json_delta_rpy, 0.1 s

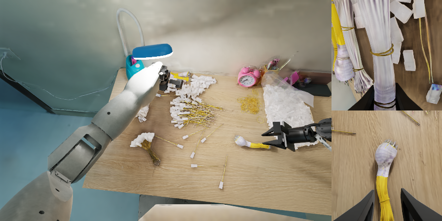R 367 -360 85, 12 56 -82, 98 -19 1, 33. L 687 76 48, 40 -6 -92, -88 26 -40, 25. Base. Head 0 63. Camera 161 58 762, 45 0 -89, 0 -100 0

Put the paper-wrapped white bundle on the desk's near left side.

{"right": {"position": {"x": -2.7, "y": 2.5, "z": -3.4}, "rotation": {"roll": 0.2, "pitch": 0.6, "yaw": 0.3}, "grip": 0.38}, "left": {"position": {"x": -1.5, "y": -2.0, "z": 4.9}, "rotation": {"roll": -0.3, "pitch": -0.3, "yaw": 0.7}, "grip": 0.00}}
